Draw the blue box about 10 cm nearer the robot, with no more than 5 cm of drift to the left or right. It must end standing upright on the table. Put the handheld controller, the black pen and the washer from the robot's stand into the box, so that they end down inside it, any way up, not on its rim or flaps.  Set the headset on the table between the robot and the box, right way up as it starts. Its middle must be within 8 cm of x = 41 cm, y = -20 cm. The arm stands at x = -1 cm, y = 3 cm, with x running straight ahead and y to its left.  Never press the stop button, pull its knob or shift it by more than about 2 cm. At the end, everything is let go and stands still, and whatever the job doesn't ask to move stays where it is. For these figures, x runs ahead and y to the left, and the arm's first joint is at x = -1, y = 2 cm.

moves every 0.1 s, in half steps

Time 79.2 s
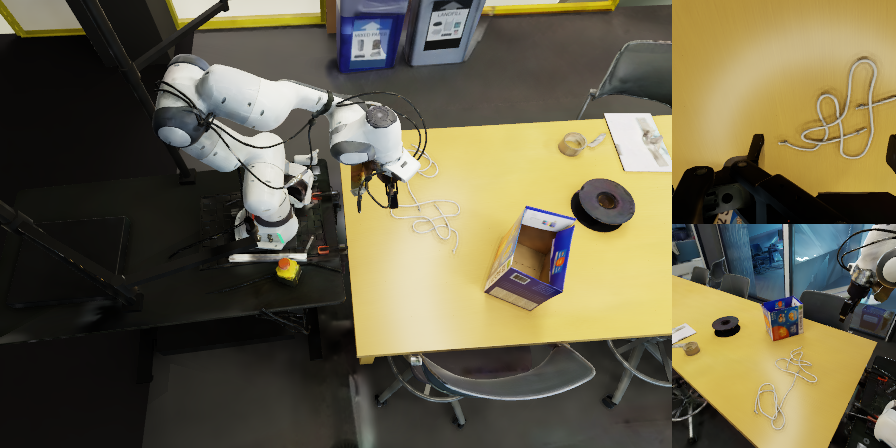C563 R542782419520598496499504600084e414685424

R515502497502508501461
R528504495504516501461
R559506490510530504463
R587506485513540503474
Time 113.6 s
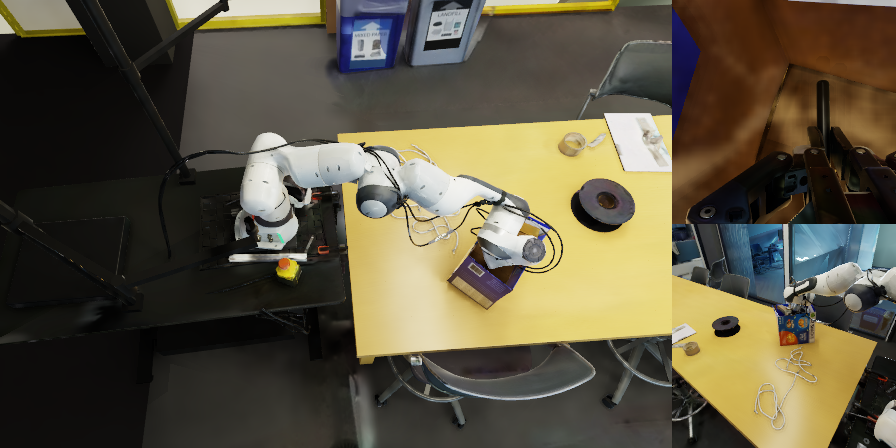C563 R636854407502591541590516459009e527749412

R499498502500500500510
R499498502500500500510
hold
hold
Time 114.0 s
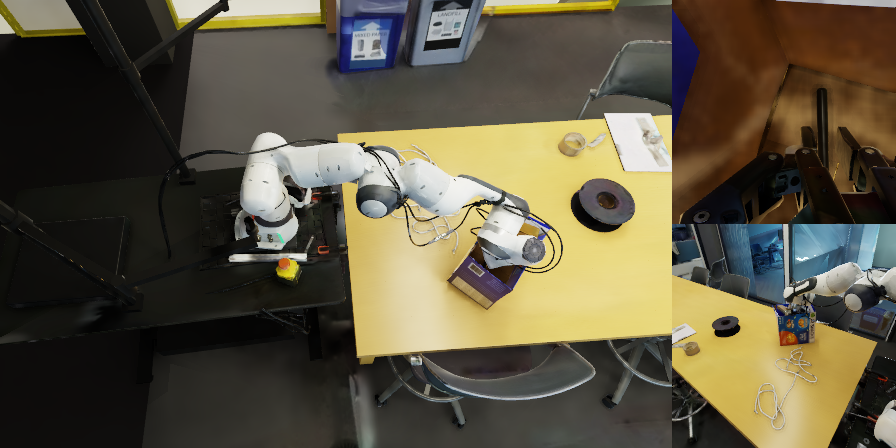C563 R636854407502591541590516459019e527749412

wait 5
R499496502
hold
hold
hold
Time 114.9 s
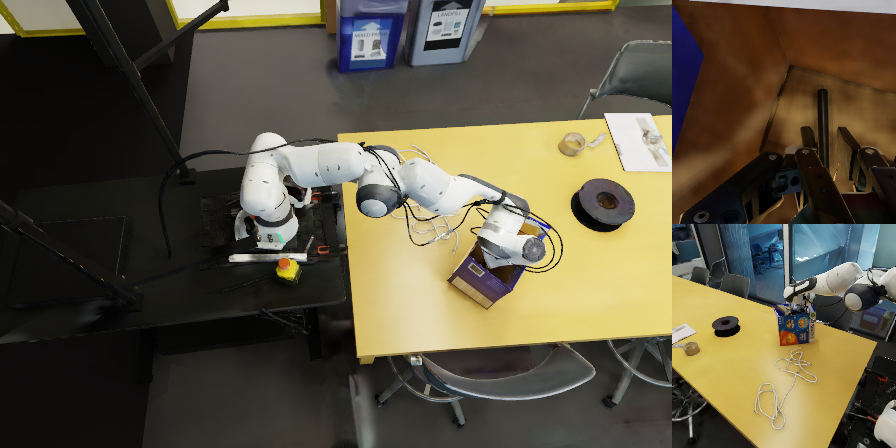C563 R636854407502591541590516459019e527748412

hold
hold
R496494502501478493500
R492486503502456486500
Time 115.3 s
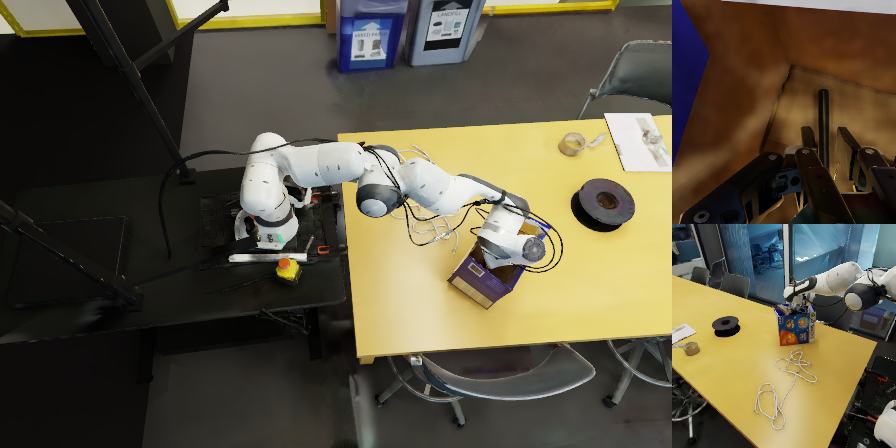C563 R636854407502591541590516460019e527748412

R488480505503438479500
R483474507504428477500
R478468504503430479500
R475464502501436480500
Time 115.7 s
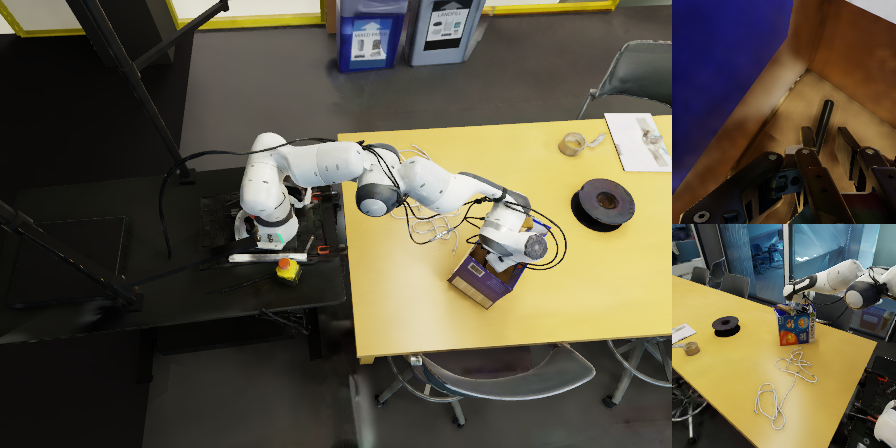C563 R636851409502591541599503489019e527746412

R476458497500442482500
R476454497500446482500
R480446493500460487500
R482440490499474492500
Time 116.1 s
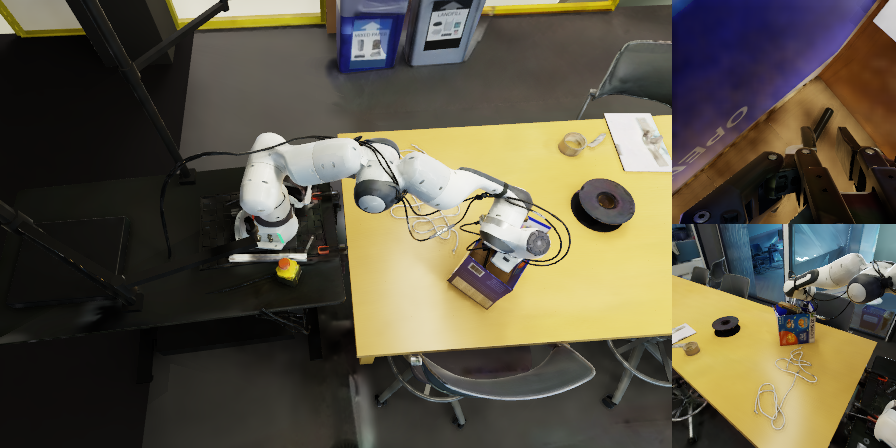C563 R635844409501591541599493514019e525740412

R488434487498484496500
R488430487498488499500
R489416488498490499500
R488406487497492500500
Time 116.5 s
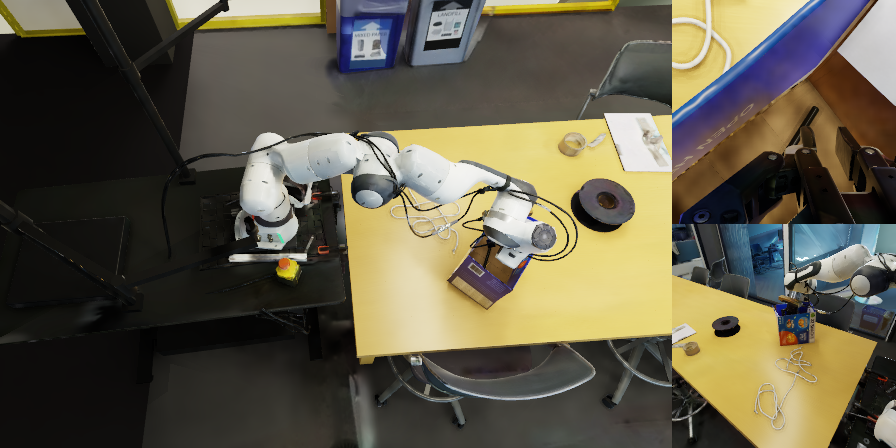C563 R636835408503592540598490516019e524734412

R486386485494494500500
R488370484493498499500
R486360483492500501500
R484356481492502501500
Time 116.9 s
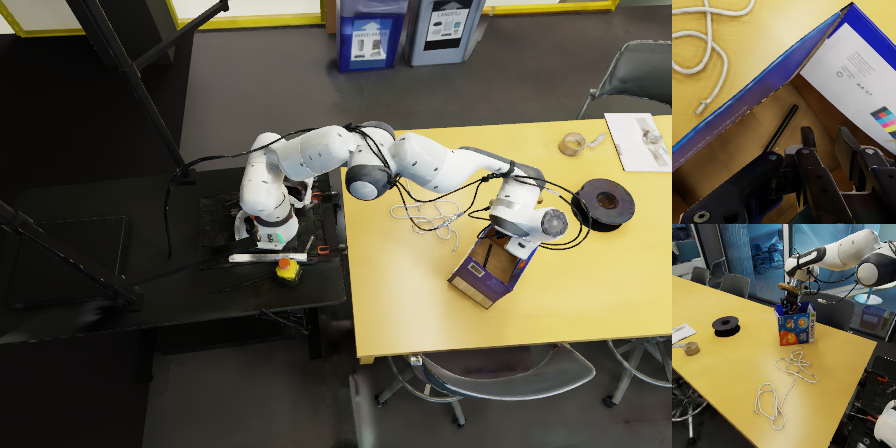C563 R638814407507592538598485516019e520724412

R476358488490502502500
R470364492487504502500
R442394508485482503500
R418422524482462503500
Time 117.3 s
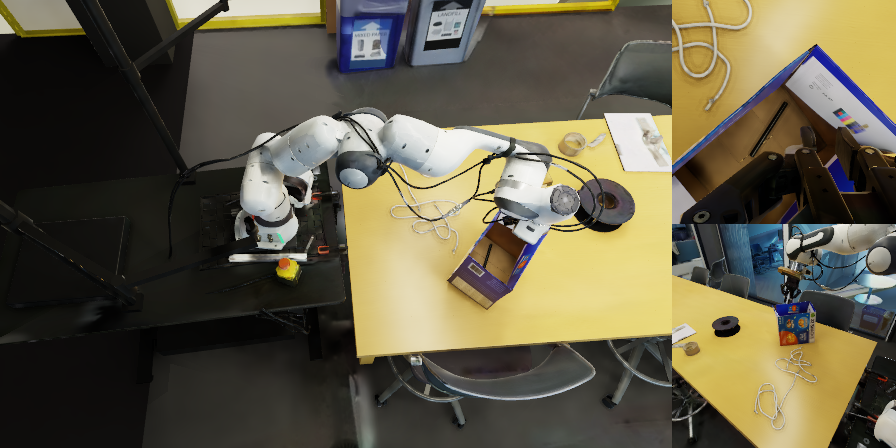C563 R635793407509594534597483519019e513713415

R384458542479442503500
R362480555477430502500
R346492562477424502500
R342492564477420499500
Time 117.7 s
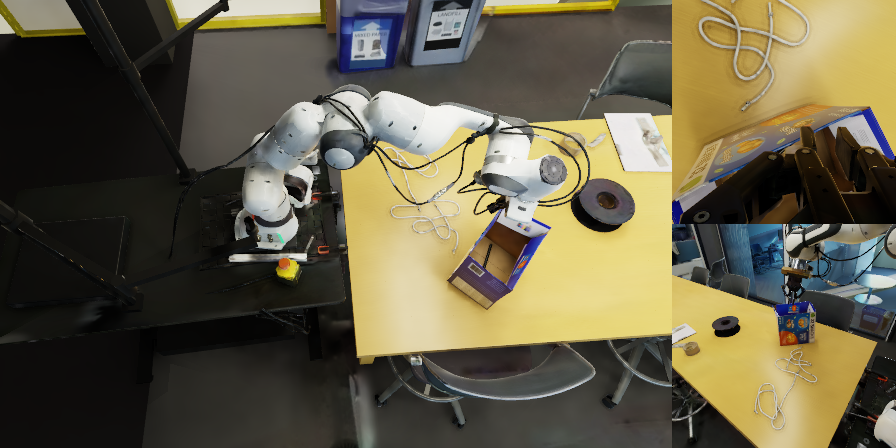C563 R618789417498596527586488550019e503700420

R344490564477420496500
R347488563477420493500
R350488563478420492500
R353486560478418492500
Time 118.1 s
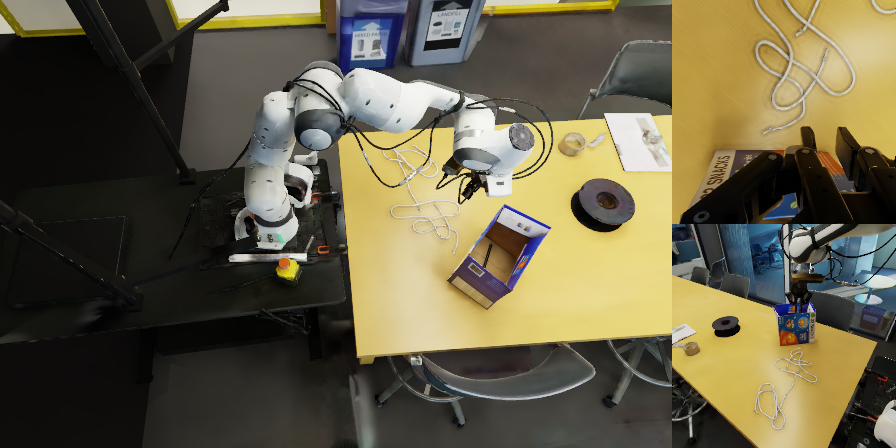C563 R599789427492598517564492576019e489689424

R355486560480420493500
R360486558480420493500
R360486561482424500500
R358486563485428505500
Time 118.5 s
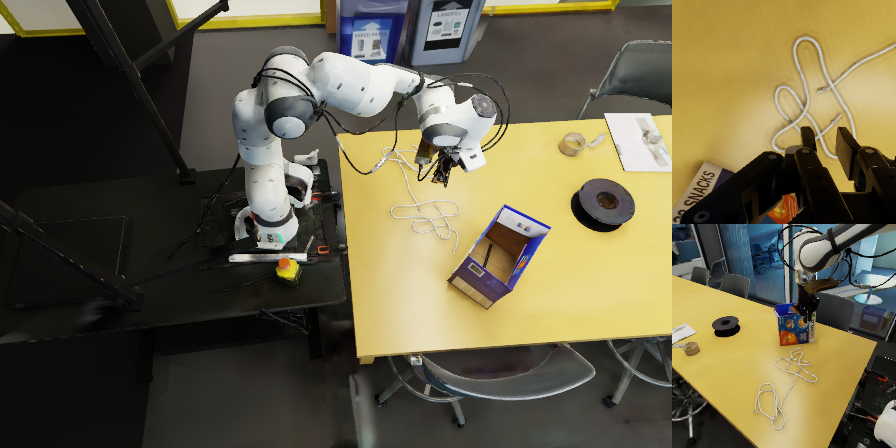C563 R573788442486599504526499597019e470681427

R360484567485430511500
R359484565487432515500
R361482565486432517500
R364480565486432519500
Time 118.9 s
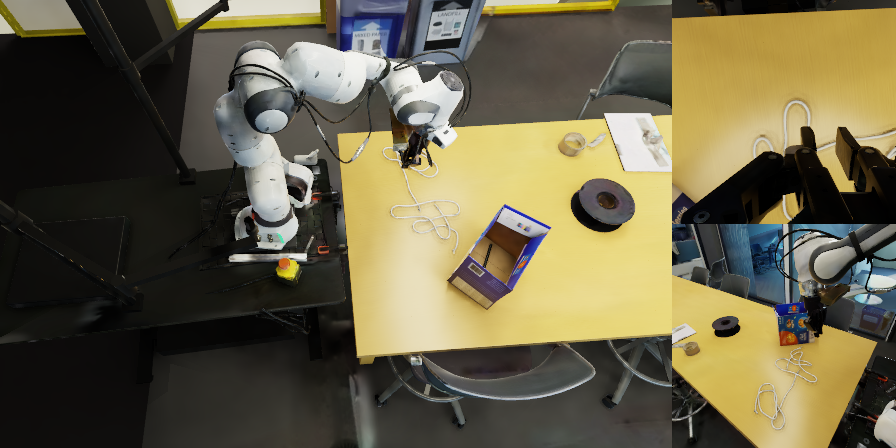C563 R550789455478597495493504600019e457679428

R366478566486432519500
R369478566487432518500
R373478567486432517500
R374478569487432518500
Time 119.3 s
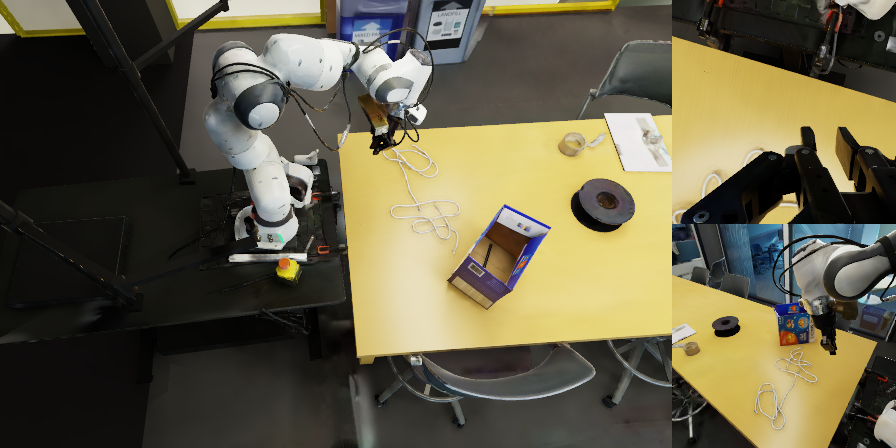C563 R526789468471594481460506592019e449678428

R374478569487432518500
R373480570489430519500
R371486566489428522500
R370492562490428523500
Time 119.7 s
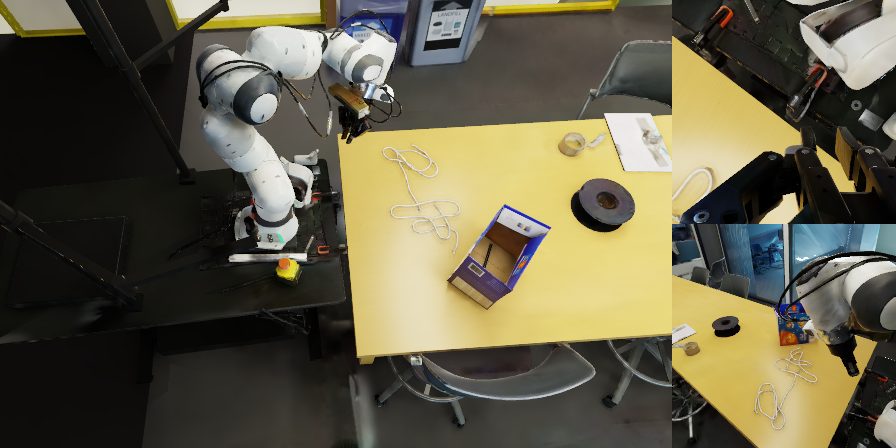C563 R503790478470589465430505572019e443678429

R370500549491434529500
R369508538492440533500
R378516521493452539500
R386524510492460540500
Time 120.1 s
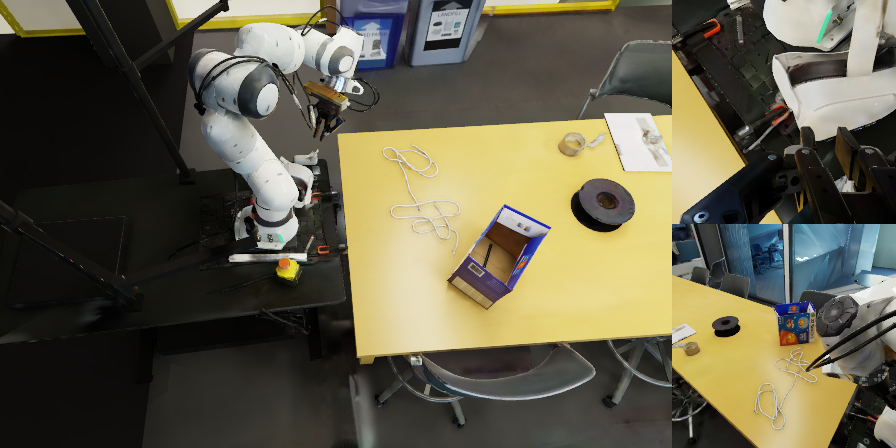C563 R483793482470583453414498551019e441678429

R405528500492468540500
R419530493491474537500
R437524493494478532500
R450518496495482527500
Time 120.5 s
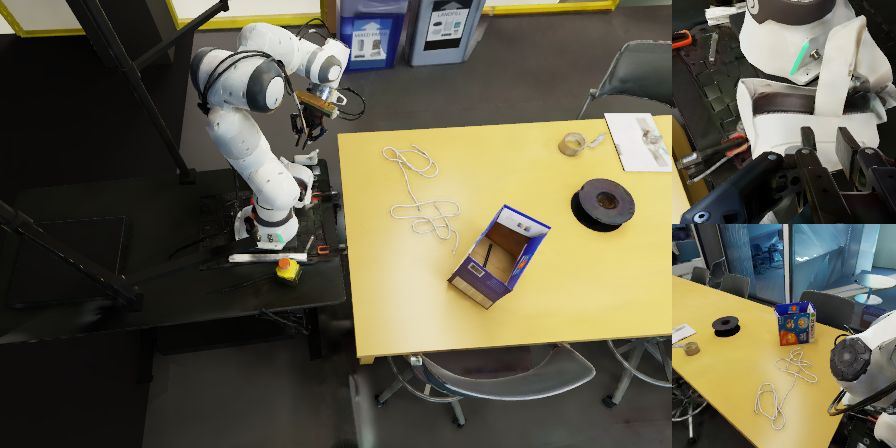C563 R466800478463574444409483539019e444678432

R468510504497486521500
R478504510498488517500
R491496519501490511500
R500490524503494508500
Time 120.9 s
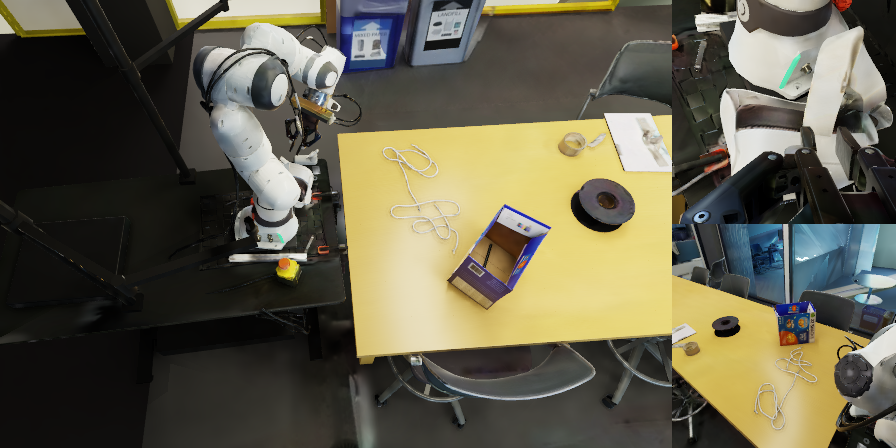C563 R462803475460570441409478536019e445678434

R505488528503494505500
R508486528503496505500
R509486529502496504500
R509486529502496504500
